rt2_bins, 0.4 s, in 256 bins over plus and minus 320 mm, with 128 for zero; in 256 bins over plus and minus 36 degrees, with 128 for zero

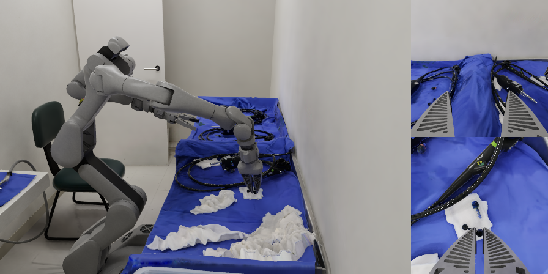R 654 -194 37, 17 25 -95, 97 -23 11, 13. L 342 260 182, 93 -1 -36, -1 -100 0, 119. Camera 577 -1711 835, -9 94 -34, 100 9 0

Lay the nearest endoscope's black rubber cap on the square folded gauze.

0 128 128 128 127 129 128 195 128 128 128 128 128 128 2
